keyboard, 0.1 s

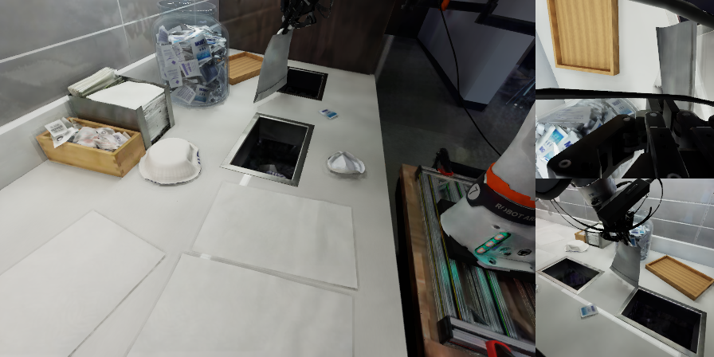R 67 183 875, -40 86 32, 67 51 -54, 9. Camera 400, 6 67 74, 100 -9 0

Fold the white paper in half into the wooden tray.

> a8 r5 w20 i1 j1 x9
